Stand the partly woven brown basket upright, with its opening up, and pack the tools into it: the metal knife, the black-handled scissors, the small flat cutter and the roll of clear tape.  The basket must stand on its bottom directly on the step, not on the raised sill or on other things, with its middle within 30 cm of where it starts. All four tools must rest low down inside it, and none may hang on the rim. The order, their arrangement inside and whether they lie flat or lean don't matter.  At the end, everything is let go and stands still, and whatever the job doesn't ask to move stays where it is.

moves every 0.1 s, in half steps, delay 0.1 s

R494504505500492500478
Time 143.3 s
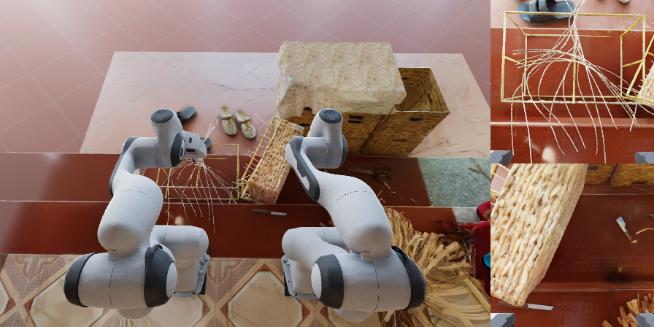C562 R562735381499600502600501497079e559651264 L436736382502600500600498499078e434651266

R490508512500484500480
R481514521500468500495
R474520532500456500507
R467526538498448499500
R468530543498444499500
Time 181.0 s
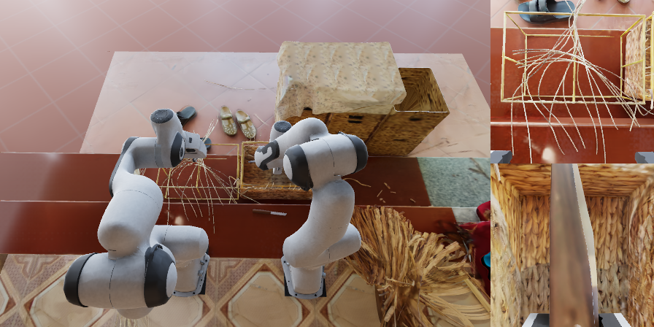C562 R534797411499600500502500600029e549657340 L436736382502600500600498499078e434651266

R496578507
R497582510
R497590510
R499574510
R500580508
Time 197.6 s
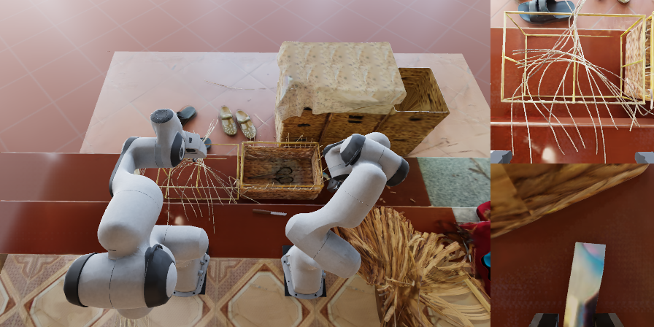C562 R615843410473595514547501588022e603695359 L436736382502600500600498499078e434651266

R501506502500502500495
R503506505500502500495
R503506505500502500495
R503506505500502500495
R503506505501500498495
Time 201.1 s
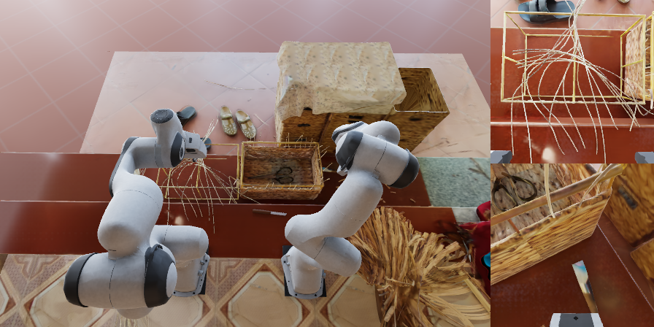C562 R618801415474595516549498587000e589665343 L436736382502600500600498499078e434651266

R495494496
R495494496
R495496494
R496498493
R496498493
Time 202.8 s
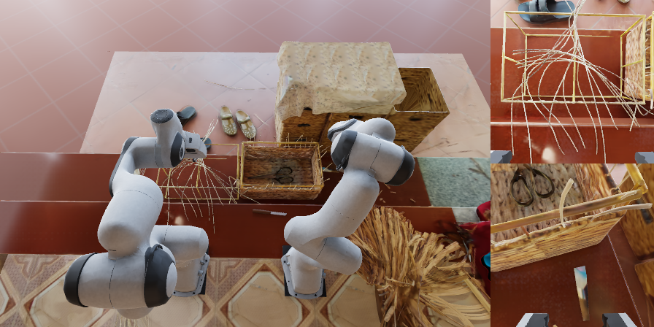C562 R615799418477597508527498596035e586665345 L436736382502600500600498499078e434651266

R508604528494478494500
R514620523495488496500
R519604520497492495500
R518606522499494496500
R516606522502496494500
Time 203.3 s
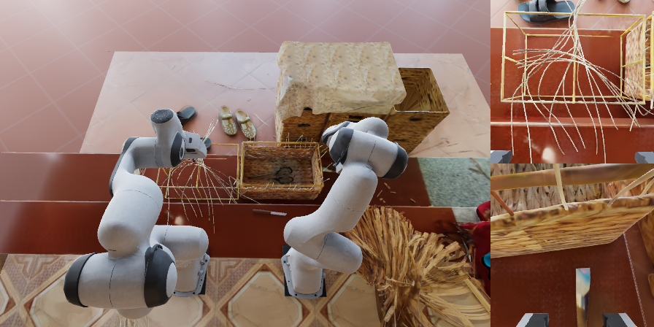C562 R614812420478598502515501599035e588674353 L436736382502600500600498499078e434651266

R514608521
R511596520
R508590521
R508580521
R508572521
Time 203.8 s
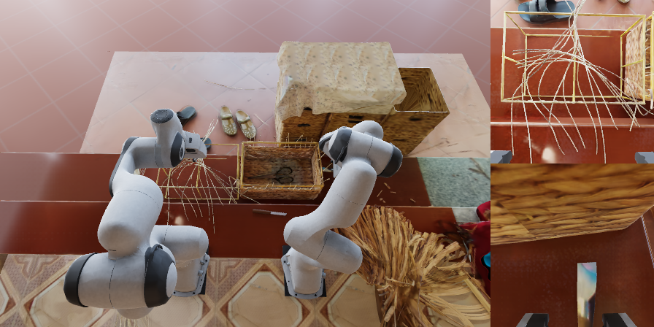C562 R614828420480598501514502599035e592685360 L436736382502600500600498499078e434651266

R509564519
R509556519
R509550517
R507544517
R507542517
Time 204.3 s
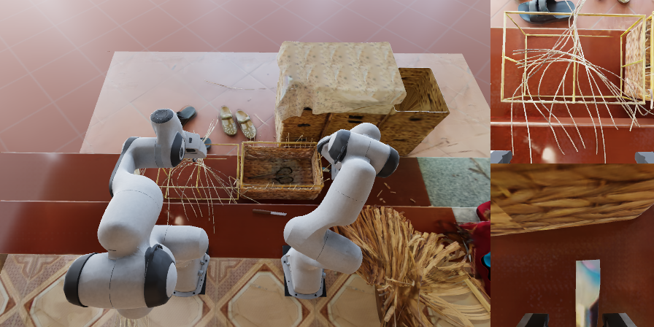C562 R615835421480598501514502599035e593691363 L436736382502600500600498499078e434651266

R505542516
R505542516
R506536514
R506530514
R506526514
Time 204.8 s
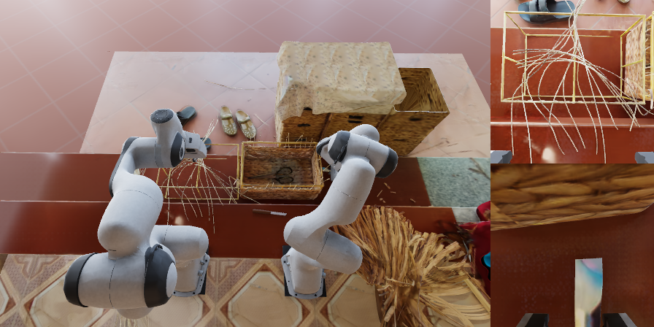C562 R615838421480598501514502599035e594694364 L436736382502600500600498499078e434651266

R506522514
R506520514
R505518512
R504514507
R501508504
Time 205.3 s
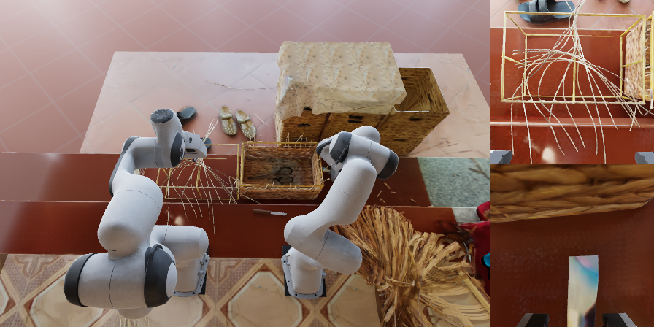C562 R615841422480598502513500599035e596696364 L436736382502600500600498499078e434651266

hold
hold
R498496499
R498496499
R499496498
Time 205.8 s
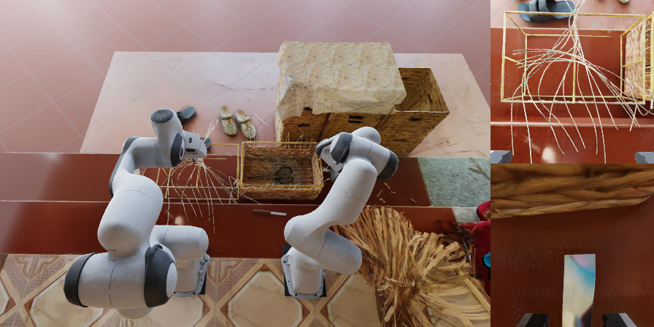C562 R615841423480598503513500599035e597697364 L436736382502600500600498499078e434651266

R499496498
R499496498
R499496498
R499496498
R499496498
R499496498
R499496498
R499496498
R499496498
R499496498
R499498496
R501498496
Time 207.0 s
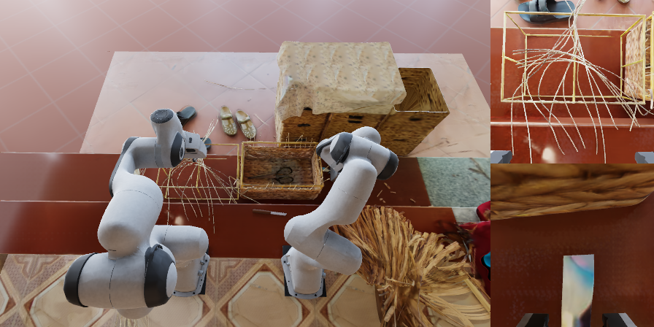C562 R615841423480598503514500599035e596697364 L436736382502600500600498499078e434651266

hold
hold
hold
hold
hold
hold
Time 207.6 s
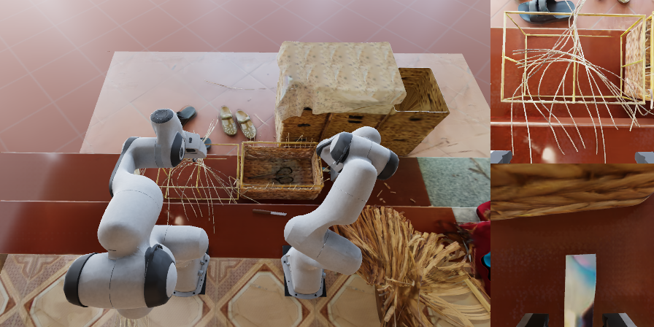C562 R616841423481598502513500599035e596697364 L436736382502600500600498499078e434651266

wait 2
R503502505
R506504508
R508506509
R506508508
R506510508
R504512507
R504514507
R503516509
R503518509
R503520509
R503522509
R503524509
R503526509
R503526509
R505526510
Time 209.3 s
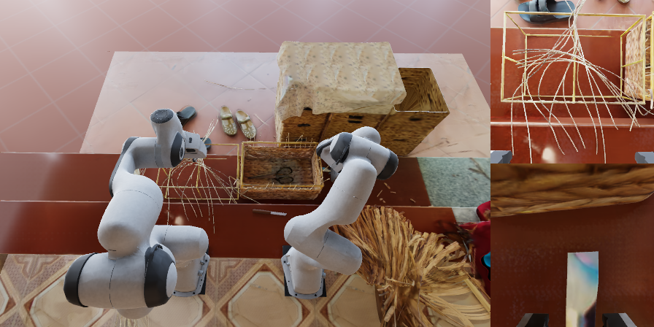C562 R616842422481598502513501599035e596697364 L436736382502600500600498499078e434651266

R505526512
R505526512
R505526512
R505526512
R507526512
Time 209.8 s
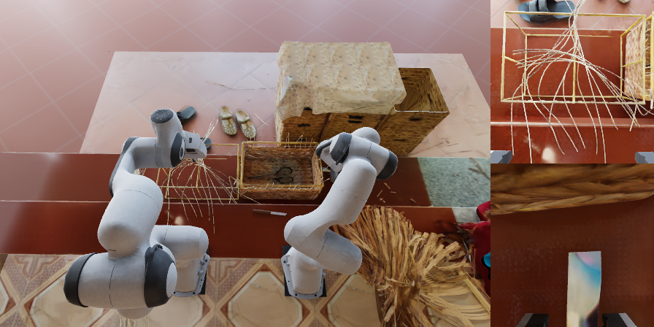C562 R616843422480598502513501599035e597698364 L436736382502600500600498499078e434651266

R507526512
R507526512
R505526512
R505526512
R500500500500500500500
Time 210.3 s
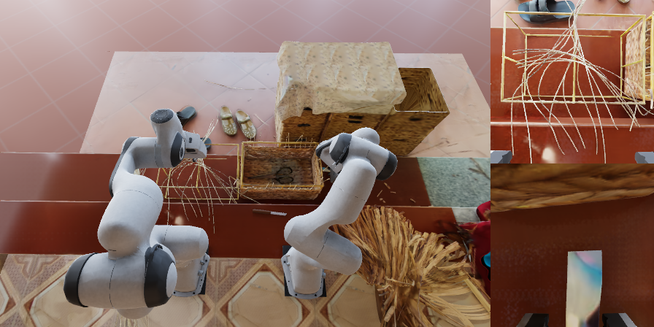C562 R616844422480598502513501599035e597699365 L436736382502600500600498499078e434651266

hold
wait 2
R500500500500500500495
R500500500500500500495
R500500500500500500495
R500500500500500500495
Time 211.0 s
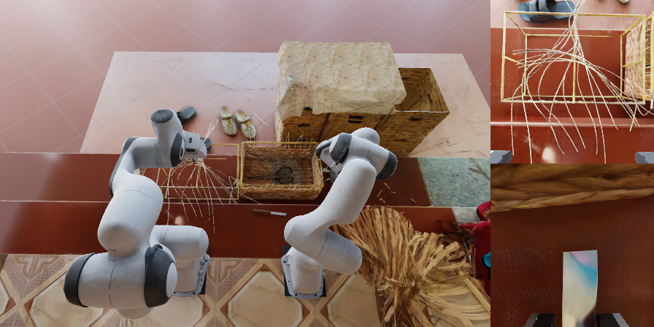C562 R616844422480598501513501599027e597699365 L436736382502600500600498499078e434651266

R500500500500500500495
R500500500500500500495
R500500500500500500495
R500500500500500500495
R500500500500500500509
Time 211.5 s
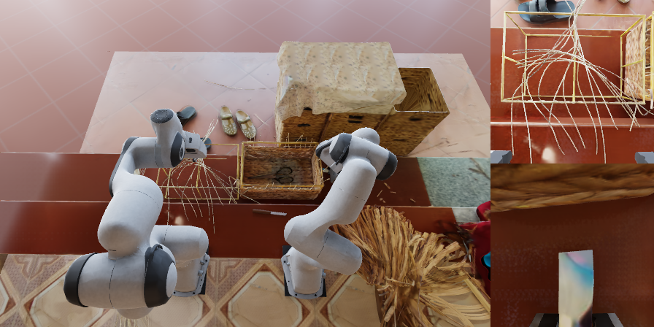C562 R616844422480598501513501599021e597699365 L436736382502600500600498499078e434651266

hold
hold
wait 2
R500472500500500500490
R500444500
R500408500
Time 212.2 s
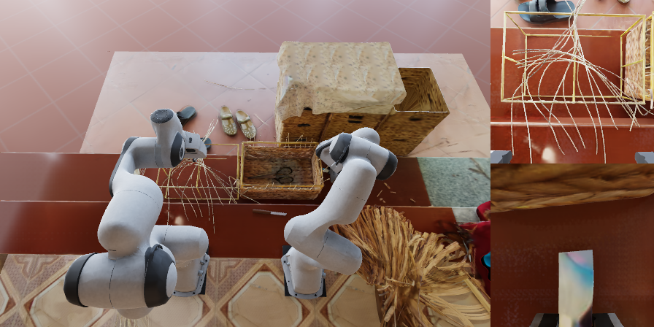C562 R616842423481598502513501599021e596696363 L436736382502600500600498499078e434651266

R499380498
R496354493
R495340488
R494334486
R493332483
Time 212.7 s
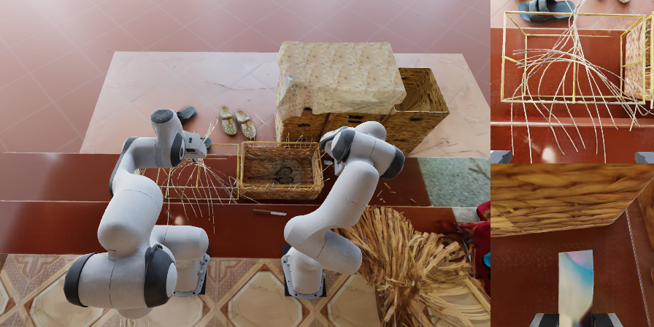C562 R617819424481598503513500599021e592681356 L436736382502600500600498499078e434651266

R486336483
R480338483
R458364485496510501490
R440388486496520499490
R416428487494532498490
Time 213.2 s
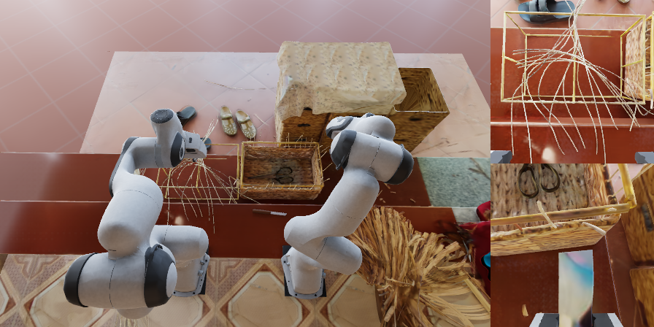C562 R614790424482598503518500598021e584664344 L436736382502600500600498499078e434651266

R404458487492540498490
R424480487494532498490
R427490492495532496490
R428494495497536495490
R438496498497532495490
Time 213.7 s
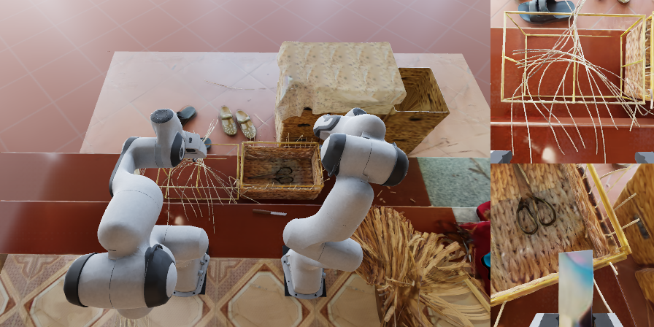C562 R597785423483599502540504592021e575657339 L436736382502600500600498499078e434651266

R427494499500534494490
R420492501498538493490
R431492500500534494490
R427492501500534494490
R422492501500538494490
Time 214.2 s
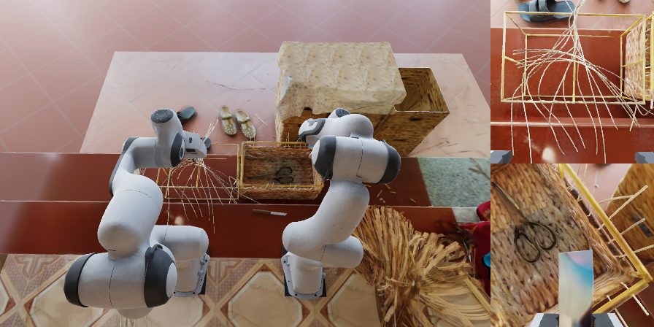C562 R582785423487599503559505580021e568655338 L436736382502600500600498499078e434651266

R435492501499532496490
R429492501499534496490
R424492502498538493490
R434494503500534494490
R426494503500534494490
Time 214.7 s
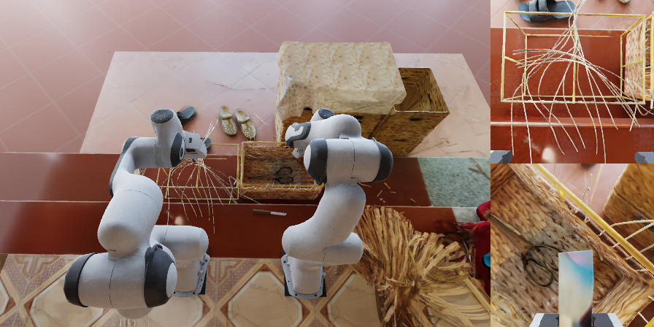C562 R569784422491600503575505566021e563654336 L436736382502600500600498499078e434651266

R422494503499538496490
R434494503499534496490
R427494505499534496490
R423494506497538495490
R434494505499532496490
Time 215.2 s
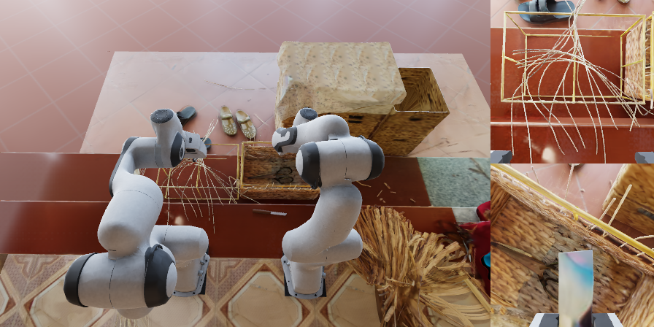C562 R555784422495600503588503547021e558654336 L436736382502600500600498499078e434651266

R427498505497536495490
R422502508497542495490
R443502510497534495490
R444524512497528497490
R448546513495526496490
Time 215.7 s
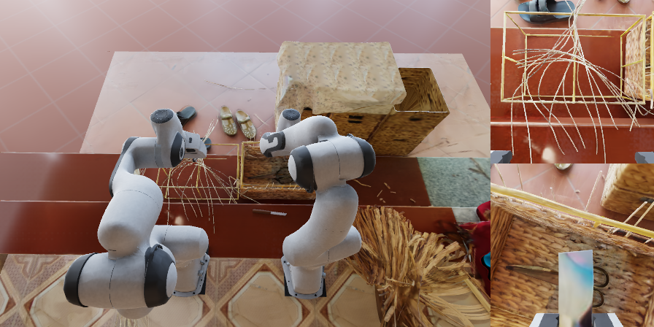C562 R540784421498600503597501525021e552654336 L436736382502600500600498499078e434651266

R461550517495520496490
R473574521497512497490
R484590524499506498490
R492606527
R494588525
